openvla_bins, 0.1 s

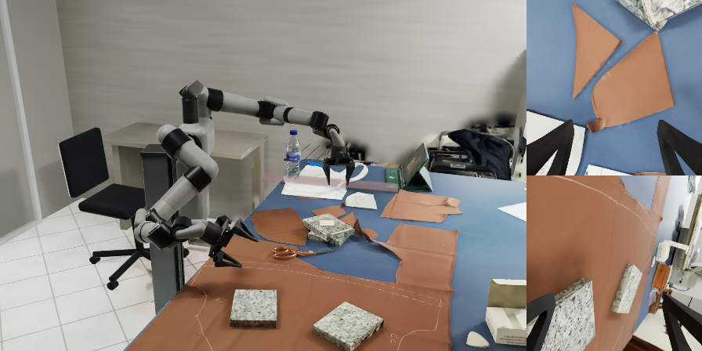R -47 213 1402, 86 48 16, 50 -81 -30, 90. L 281 25 1880, 0 100 5, -100 0 -5, 66. Base. Camera 793, 0 -94 -34

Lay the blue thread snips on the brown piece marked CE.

128 128 128 128 128 128 255 129 125 132 127 127 127 192 128 128 128
